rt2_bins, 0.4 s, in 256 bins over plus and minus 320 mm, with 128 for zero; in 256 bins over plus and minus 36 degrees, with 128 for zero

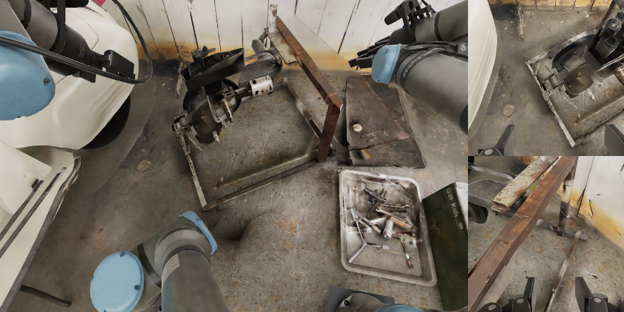R 694 -227 439, 41 55 -72, 82 -57 3, 43. L 372 346 603, 46 -1 -89, 3 -100 2, 88. Camera 33 4 944, 48 14 -87, 17 -98 -7

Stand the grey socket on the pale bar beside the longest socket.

0 91 106 118 119 140 130 127 128 128 128 128 128 128 0
